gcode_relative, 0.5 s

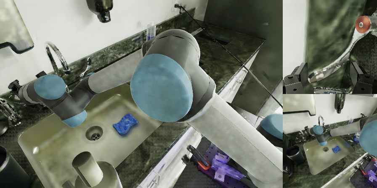R 806 465 91, 81 27 -53, -50 -16 -85, 57. Camera 116 489 576, 49 -53 -69, -74 -67 -1

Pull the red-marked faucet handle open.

G91 G1 X-26.9 Y1.5 Z-1.7 A-0.3 B0.1 C1.6 S57.4
